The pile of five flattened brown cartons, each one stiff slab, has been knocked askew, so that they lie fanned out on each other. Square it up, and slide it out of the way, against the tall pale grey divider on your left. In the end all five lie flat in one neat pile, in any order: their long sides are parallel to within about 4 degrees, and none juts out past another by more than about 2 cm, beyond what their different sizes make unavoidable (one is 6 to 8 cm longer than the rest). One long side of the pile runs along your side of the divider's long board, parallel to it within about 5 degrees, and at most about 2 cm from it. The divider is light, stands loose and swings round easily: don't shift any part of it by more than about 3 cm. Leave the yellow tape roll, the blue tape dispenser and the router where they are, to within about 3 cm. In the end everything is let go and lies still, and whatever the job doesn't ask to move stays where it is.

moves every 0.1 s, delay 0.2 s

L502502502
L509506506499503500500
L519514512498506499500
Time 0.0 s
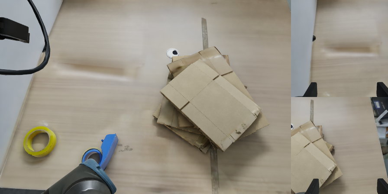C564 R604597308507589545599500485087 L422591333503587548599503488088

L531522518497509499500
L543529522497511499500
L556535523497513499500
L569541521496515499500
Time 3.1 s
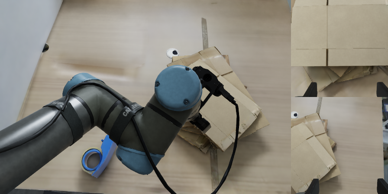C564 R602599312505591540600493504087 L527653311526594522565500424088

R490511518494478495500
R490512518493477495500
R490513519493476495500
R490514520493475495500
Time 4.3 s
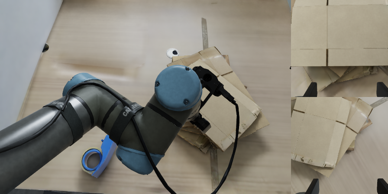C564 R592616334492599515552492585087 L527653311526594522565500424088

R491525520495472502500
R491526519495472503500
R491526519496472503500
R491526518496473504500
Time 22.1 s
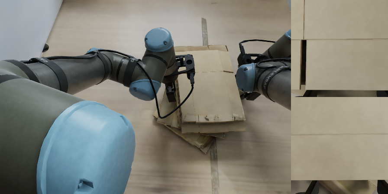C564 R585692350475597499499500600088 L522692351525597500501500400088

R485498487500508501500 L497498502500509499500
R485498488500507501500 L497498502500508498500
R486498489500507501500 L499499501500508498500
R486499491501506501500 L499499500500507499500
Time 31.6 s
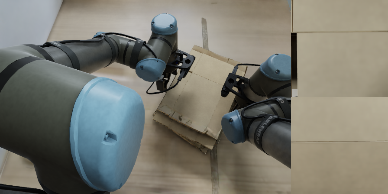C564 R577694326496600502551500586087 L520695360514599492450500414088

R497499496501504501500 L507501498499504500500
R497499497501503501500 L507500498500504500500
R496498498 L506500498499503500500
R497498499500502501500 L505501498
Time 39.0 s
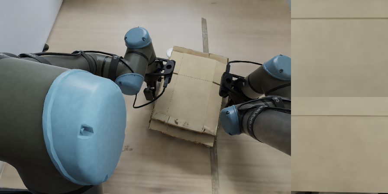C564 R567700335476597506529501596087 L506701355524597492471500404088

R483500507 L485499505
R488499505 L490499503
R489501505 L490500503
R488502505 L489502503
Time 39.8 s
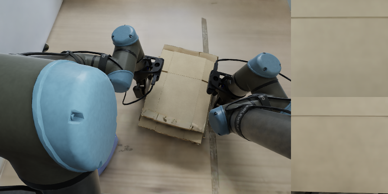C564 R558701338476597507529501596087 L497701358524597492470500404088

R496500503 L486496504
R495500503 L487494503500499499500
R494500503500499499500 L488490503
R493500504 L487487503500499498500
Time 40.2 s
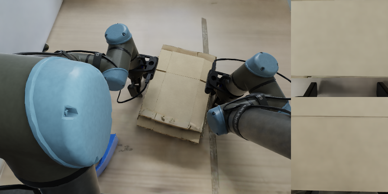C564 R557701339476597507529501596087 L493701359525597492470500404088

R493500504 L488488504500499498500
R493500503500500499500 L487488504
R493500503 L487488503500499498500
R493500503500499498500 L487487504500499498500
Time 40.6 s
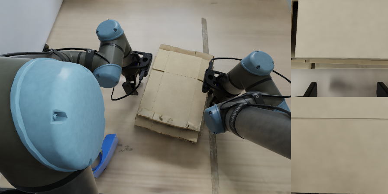C564 R555701340477597506529501596087 L488697360527596492472500404088

R493500504 L487488504499499497500
R495500503 L491492503
R495500503500500499500 L491491503
R494500503499499498500 L490490503500500499500
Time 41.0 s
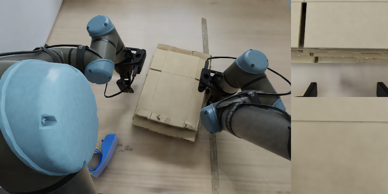C564 R553701341479598506528500596087 L484693361530595491473500404088

R492500503 L487487504500499498500
R492500503500499498500 L487487504
R493500503500500498500 L487487504500499498500
R493500504 L487487504
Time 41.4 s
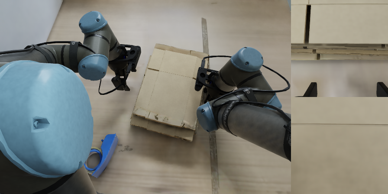C564 R551701341480598505527501596087 L481690361531595491473499404088

R493500504499499498500 L487487504500500498500
R492500503 L488488504500500498500
R494500503 L491491503
R495500502500500499500 L491491503500499499500
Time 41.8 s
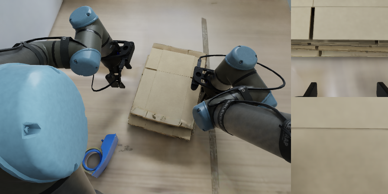C564 R548701342483598504526501596087 L476686362534594490473499404088

R495500503500500498500 L491491503501499499500
R494500503 L490490504
R495500503 L492491503500500498500
R495500502500499499500 L492492502
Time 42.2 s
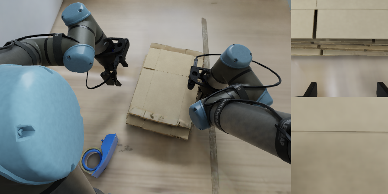C564 R547701343485599503526501596087 L473683363535593491474500403088

R496500502 L493492503
R496500502 L493493502
R497500502500500499500 L494494502500499499500
R496500502 L494494502
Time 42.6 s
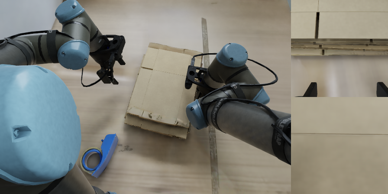C564 R545702343486599503526501597087 L471681363537592490474500403088

R496500502 L495495502
R497500502 L495495502
R497500501500499499500 L495495502
R498500501 L496495502
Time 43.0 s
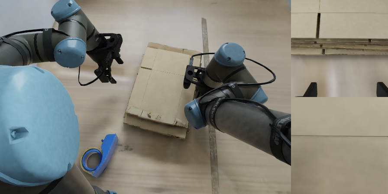C564 R544702344487599503526501597087 L469679363538592490475499403088

R497500501 L496495502501500499500
R498500502 L496496502
R498500502 L496496502
R498500502 L497497501
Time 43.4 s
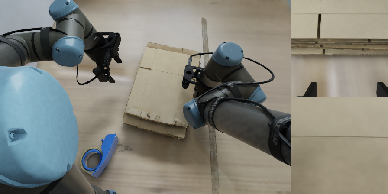C564 R544702344487599503525501597087 L468678364539592490475500403088

R498500501 L497497501
R498500501 L497497502
R498500501500500499500 L497497502
R498500501 L497496502
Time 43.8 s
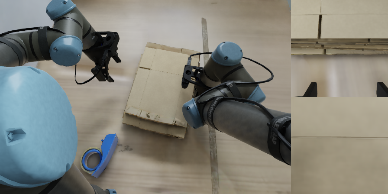C564 R543702344487599503525501597087 L467678364539592490475500403088

R498500501 L496496501500499499500
R498500501 L496496501
R498500501 L497496501
R498500501 L498497501
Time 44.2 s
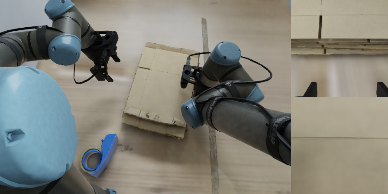C564 R543702344488599503525500597087 L467677364539591490475500403088

L498497501
L498498502
L498498501
L498499501
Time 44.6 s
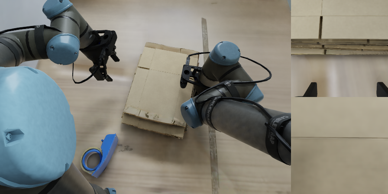C564 R543702344488599503525500597087 L466676364540591490475500403088

L498499501
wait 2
R495500502500499499500 L497495498500498500500
R489499504 L495491496500496501500
R484498505499499498500 L493489493499495501500
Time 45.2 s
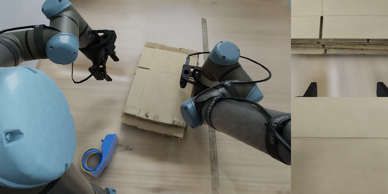C564 R542702345489599503525500597087 L465676364540591491476500403088

R484498504 L493490492499495501500
R484498504500499498500 L492489492499495500500
R485499504500498499500 L492489492500495500500
R485499505 L493489493500495500500
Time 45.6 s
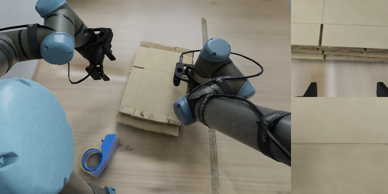C564 R536701347490600502524500597087 L463672362539592493482500402088

R485499505499498499500 L493490492500494501500
R489499503 L496493495500496500500
R489499503 L495493494499496500500
R489500503500500499500 L495492494499496500500
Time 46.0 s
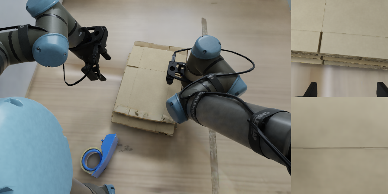C564 R531700348492600501521501598087 L460667360539592496489500401088

R484500504500499498500 L493489492499494501500
R485501504 L492489492500495501500
R484501504500498498500 L492489492500495501500
R485500504 L492489492500495500500
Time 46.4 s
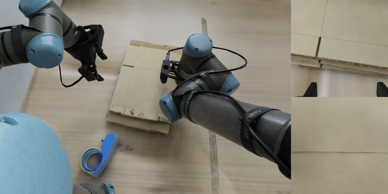C564 R527700350493600501521500598087 L458664358539592497493499400088

R484500504 L493490492499494500500
R485500504499499499500 L493490493499494500500
R485501503 L494490493499495501500
R485500503500498499500 L493490492500495501500
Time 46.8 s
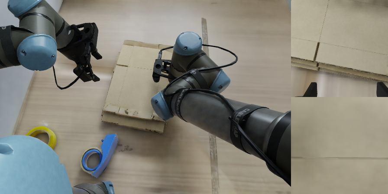C564 R522700351495600501519500598087 L455660356538592499500499400088

R485500503 L493489492500495501500
R484500504 L492489492500494500500
R484501504499499499500 L492489492499494500500
R484501504 L492490492499494500500
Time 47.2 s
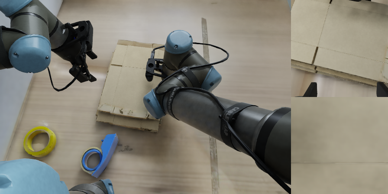C564 R516700353496600501518500598087 L452656353537593502506499400088

R484500504 L493489492499495501500
R485500503500499499500 L493490493500495501500
R485500503 L493490493500495501500
R485501503500498500500 L493490493500494500500
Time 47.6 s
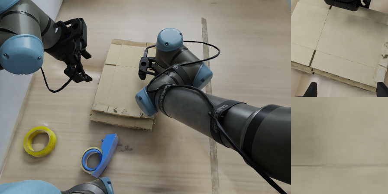C564 R510700355497600500517500599087 L449651350536593504514499401088

R484501503 L493489492499495500500
R483500503 L493489492499495500500
R483500503500499500500 L493489493500495500500
R484500503 L492489493500494501500
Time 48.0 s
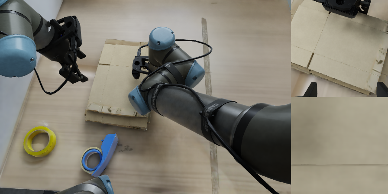C564 R504701356497600500515500599087 L446647348536593506520499402088

R484501502500498500500 L492489493500494501500
R485500502 L493490493499495501500
R485500502 L493489493500495500500
R485500503500499500500 L492489493500495500500
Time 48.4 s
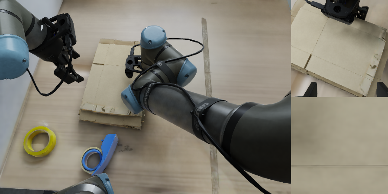C564 R498701357497600500513500599087 L444643346534594509527499404088

R484501503 L492488493500494500500
R483501503500498500500 L493489493499494501500
R483501502 L493488493499494501500
R483500502 L492489493500495501500
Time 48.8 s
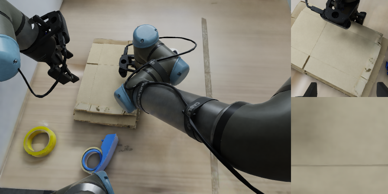C564 R492701359497600500512500599087 L441639343533594511534499406088

R484500502500499500500 L492489493500495500500
R485500502 L492489494500495500500
R485501501 L493489493500494500500
R484501501 L492489493500494501500
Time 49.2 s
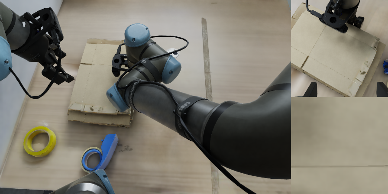C564 R487701360497600500511500599087 L438635341532594512539499408088

R483501501 L492488493500494501500
R484500501 L492489493499495501500
R484500501 L492488493500495500500
R484500500 L492489493500495500500
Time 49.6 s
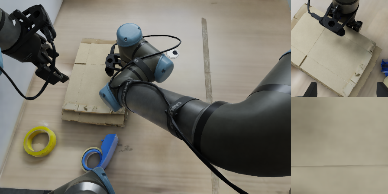C564 R481701360497600501510500599087 L435630338529594515546499411088

R483501500 L493488493500494500500
R484501500 L493489494499495501500
R486501501 L493490494499495501500
R488500501 L494491495500496501500
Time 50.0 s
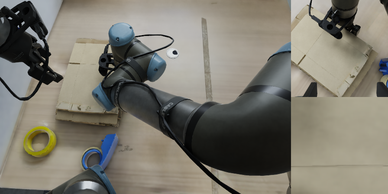C564 R475701361497600501510500599087 L432626336528595517552499415088

R489500500 L495492495500496500500
R489500500 L495493496500497500500
R490501500 L495494496500497500500
R491501500 L496494497500497500500
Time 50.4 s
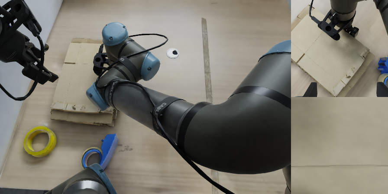C564 R471701361497600501510500599087 L430623334527595517556500417088

R493501500 L496494497500497500500
R493500500 L497495497
R494500500 L497496497500498501500
R494500500 L497496498500498500500
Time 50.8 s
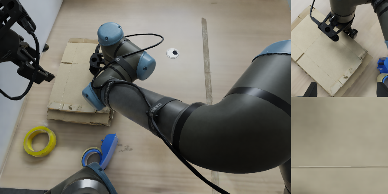C564 R468701362497600501510500599087 L429621333526595519559500419088

R495501500 L497496498500498500500
R495501500 L498497498500498500500
R496501500 L499497498
R496500500 L498498499
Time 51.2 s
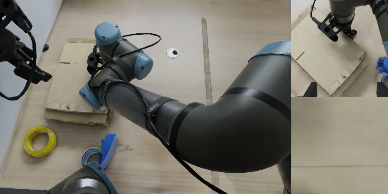C564 R466701362497600501510500599087 L428620332525595519560500420088

R497500499 L498498499499499500500
R497500499 L498498499
R497501499 L499498499
R497501500 L499498499500499500500
